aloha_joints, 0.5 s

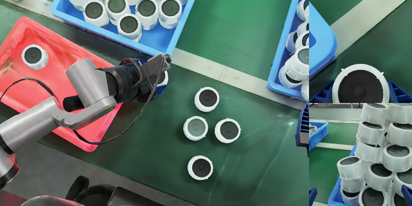R joints 11 -16 -24 -120 112 -48 48, 431 -311 237, 92 28 -29, 28 -96 -5, 102. L joints -16 31 -31 -101 -150 -55 -87, 408 94 35, 47 -38 -80, -63 -78 0, 64. Camera 183 12 1047, 15 6 -99, 36 -93 0
[-0.277, 0.548, -0.537, -1.765, -2.625, -0.955, -1.521, 0.62, 0.192, -0.285, -0.424, -2.101, 1.956, -0.831, 0.837, 1.00]

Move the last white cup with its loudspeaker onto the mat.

[-0.263, 0.574, -0.526, -1.823, -2.617, -0.985, -1.537, 0.72, 0.192, -0.285, -0.424, -2.101, 1.956, -0.831, 0.837, 1.00]
